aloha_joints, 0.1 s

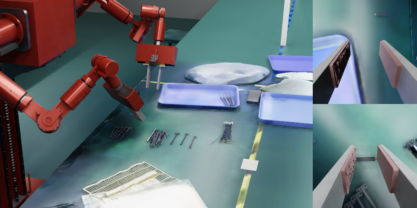R joints 143 -94 -130 -85 37 92 0, 400 5 42, 33 46 -83, 80 -60 -1, 27. L joints -134 -59 145 -115 -66 89 23, 380 230 82, -1 -41 -91, -100 1 0, 37. Camera 970 -1670 831, -27 88 -39, 96 29 0
[-2.337, -1.034, 2.536, -2.013, -1.152, 1.545, 0.401, 0.40, 2.487, -1.648, -2.262, -1.488, 0.641, 1.605, -0.008, 0.28]

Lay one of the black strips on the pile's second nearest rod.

[-2.337, -1.034, 2.536, -2.013, -1.152, 1.545, 0.401, 0.39, 2.525, -1.593, -2.211, -1.440, 0.654, 1.597, -0.022, 0.00]
